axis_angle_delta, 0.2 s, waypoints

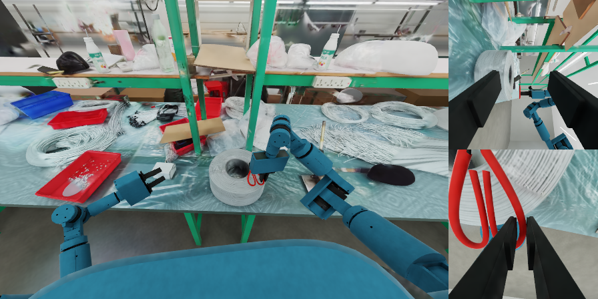R 459 -229 193, 0 3 -100, 7 -100 -3, 10. L 508 234 215, 55 -83 -1, 0 -1 100, 52. Base. Head -6 43. Camera 59 -8 766, 73 -8 -68, -10 -99 0

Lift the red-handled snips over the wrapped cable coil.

right position: -0.8 6.3 1.4; rotation: -0.19 -0.94 -0.29 0.8; gripper: 0.0
left rotation: 0.50 0.14 0.86 0.2; gripper: 5.1
base: 0.0 0.0 0.0
head: 0.1 -0.1
